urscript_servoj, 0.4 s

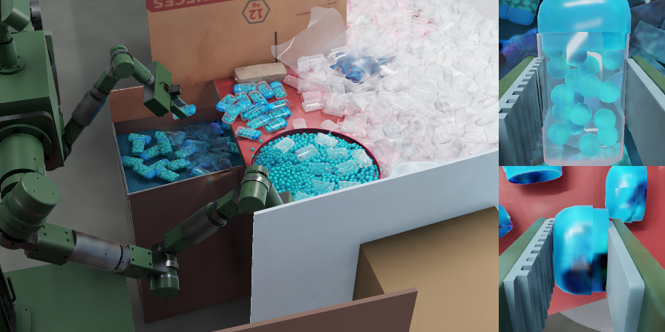R joints 140 -96 -75 -92 -20 116 -4, 585 -375 55, 37 -10 -92, -30 -95 -2, 21. L joints -87 -111 111 -141 31 105 20, 420 331 -12, 58 1 -81, -20 -97 -16, 34. Camera 173 -1547 1461, 17 72 -67, 97 -24 0
servoj([2.4473, -1.6696, -1.3042, -1.6092, -0.3480, 2.0240, -0.0719]) # right
rq_move(192) # right
servoj([-1.5137, -1.9429, 1.9312, -2.4647, 0.5409, 1.8376, 0.3469]) # left
rq_move(154) # left

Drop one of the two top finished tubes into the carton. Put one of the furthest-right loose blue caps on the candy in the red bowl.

servoj([2.4531, -1.6740, -1.3179, -1.6040, -0.3394, 2.0169, -0.0694]) # right
rq_move(228) # right
servoj([-1.5071, -1.9451, 1.9288, -2.4684, 0.5409, 1.8314, 0.3505]) # left
rq_move(224) # left
